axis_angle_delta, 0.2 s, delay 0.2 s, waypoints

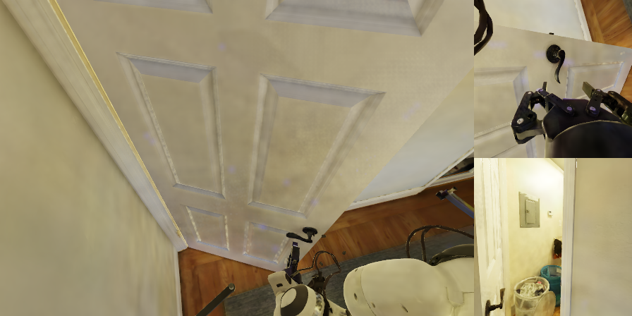R 433 215 150, 76 -47 -44, -39 21 -90, 88. Camera 235 507 1101, 60 -16 -79, -26 -97 0

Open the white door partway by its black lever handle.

position: -0.6 -0.7 1.0; rotation: -0.45 -0.83 0.31 1.3
